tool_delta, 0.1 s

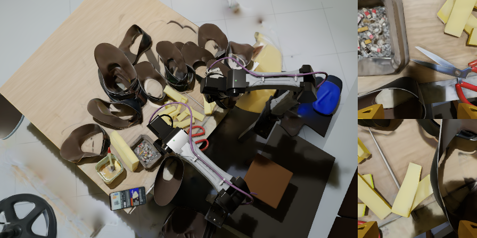R 158 1089 410, -15 95 28, 92 3 40, 57. L -49 1068 192, -17 97 16, 76 3 64, 51. Camera 1251, 0 97 26, 100 0 0

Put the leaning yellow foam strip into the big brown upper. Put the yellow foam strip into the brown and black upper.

R479483528491500525499 L525520529499497507499
